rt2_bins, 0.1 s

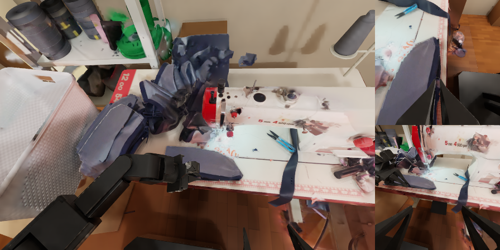R 326 -306 110, 91 18 -39, 19 -98 0, 99. L 447 -126 31, 6 -72 -69, -100 -9 0, 8. Camera 341 -175 592, 46 16 -87, 12 -99 -12

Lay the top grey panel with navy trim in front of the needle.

0 128 128 128 128 128 128 3 127 122 129 128 128 127 255
